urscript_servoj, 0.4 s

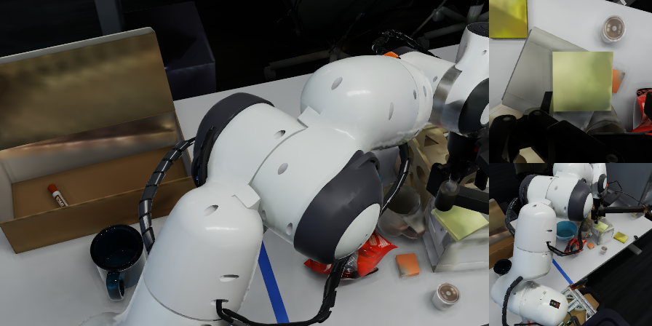R joints -60 29 -5 -93 -11 118 -71, 253 -615 205, -23 -3 -97, -21 98 2, 89. Camera -249 -48 1129, 59 -18 -79, -29 -96 0
servoj([-1.0407, 0.5098, -0.0795, -1.6202, -0.1927, 2.0647, -1.2453])
rq_move(0)

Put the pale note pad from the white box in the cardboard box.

servoj([-1.0452, 0.5426, -0.0717, -1.5965, -0.1996, 2.0897, -1.2443])
